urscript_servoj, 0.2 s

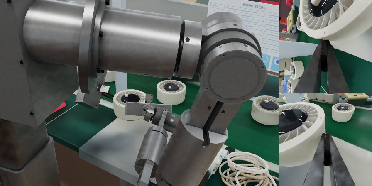R joints 91 -100 -81 -93 1 36 -19, 549 -175 141, 81 30 -51, 32 -95 -5, 0. L joints 54 89 -19 -74 5 65 5, 563 -10 148, 62 -39 -68, -76 -7 -65, 0. Torso joints 137. Base. Camera -523 -547 887, 80 31 -51, 36 -93 0
servoj([1.5901, -1.7489, -1.4103, -1.6208, 0.0256, 0.6267, -0.3343]) # right
rq_move(255) # right
servoj([0.9451, 1.5553, -0.3383, -1.2857, 0.0871, 1.1302, 0.0935]) # left
rq_move(255) # left
set_torso([0.137])
set_base([0.000, 0.000, 0.0000])

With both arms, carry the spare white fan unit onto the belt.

set_base([0.007, -0.006, -0.0082])
